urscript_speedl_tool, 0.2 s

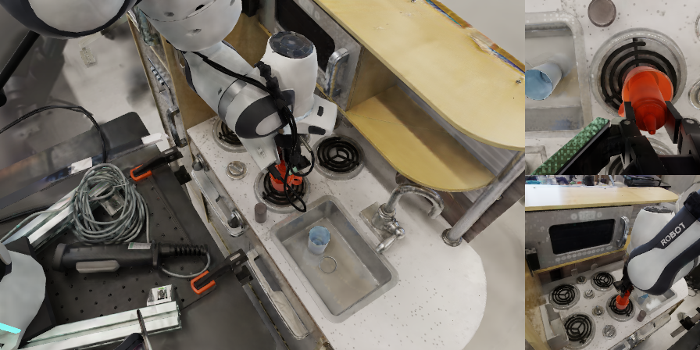R 50 782 510, 0 100 0, -51 0 86, 32. Camera 883, 0 85 53, 100 0 0

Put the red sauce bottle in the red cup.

speedl(in_tool([-0.008, 0.003, -0.009, 0.00, -0.01, -0.01]), a=5)
rq_move(240)
